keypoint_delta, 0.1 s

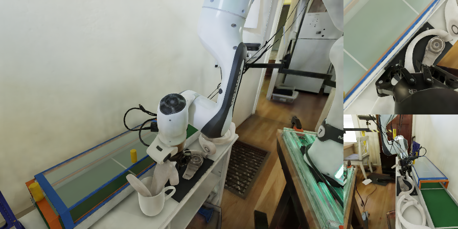R 4 473 522, 0 94 33, 100 -2 6, 53. Camera 514, 0 42 91, 100 0 0

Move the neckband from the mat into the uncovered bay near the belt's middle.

R498508500492497504501499502
